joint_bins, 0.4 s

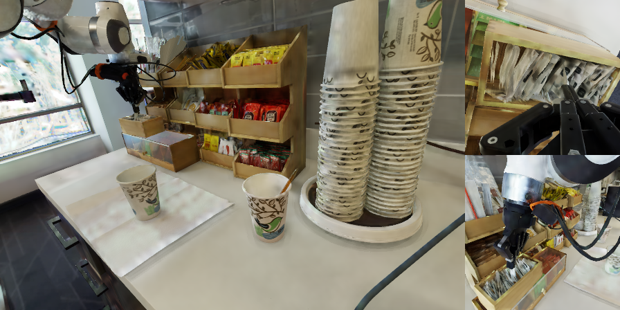R joints -15 34 55 -89 -23 121 24, 623 373 192, 10 25 -96, -33 92 20, 0. Camera 213 -511 335, 66 64 -39, 66 -74 -11

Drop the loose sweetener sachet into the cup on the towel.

129 127 129 139 131 117 125 0
